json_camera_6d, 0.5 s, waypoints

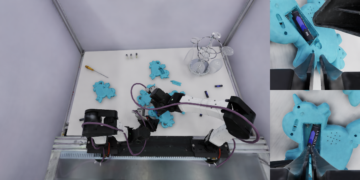R 137 122 915, -24 12 96, 83 -49 27, 3. L 129 181 908, 57 -56 60, 66 -14 -74, 8. Camera 934, -6 -49 -87
{"right": {"position": [0.137, 0.122, 0.915], "rotation": [-0.504, -0.864, -0.022, 0.829, -0.490, 0.268], "gripper": 0.003}, "left": {"position": [0.129, 0.181, 0.908], "rotation": [-0.500, -0.816, -0.291, 0.656, -0.138, -0.742], "gripper": 0.008}}

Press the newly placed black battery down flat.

{"right": {"position": [0.162, 0.155, 0.947], "rotation": [-0.545, -0.829, 0.123, 0.832, -0.517, 0.203], "gripper": 0.003}, "left": {"position": [0.117, 0.197, 0.930], "rotation": [-0.399, -0.856, -0.329, 0.736, -0.085, -0.672], "gripper": 0.009}}
